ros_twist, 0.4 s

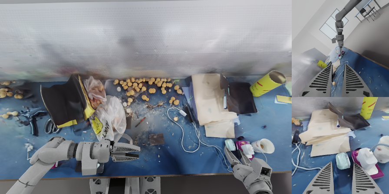R 193 -633 35, 68 -19 -71, -27 -96 0, 61. L 199 -126 165, -7 -98 -17, -63 18 -76, 35. Base. Camera 174 -167 786, 43 -2 -90, -4 -100 0

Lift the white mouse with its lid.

right_twist: {linear: {x: 0.008, y: -0.002, z: -0.014}, angular: {x: 0.00, y: 0.00, z: 0.00}}
right_gripper: {position: 0.062}
left_twist: {linear: {x: 0.000, y: 0.000, z: 0.000}, angular: {x: 0.00, y: 0.00, z: 0.00}}
left_gripper: {position: 0.036}
cmd_vel: {linear: {x: 0.000, y: 0.000}, angular: {z: 0.000}}
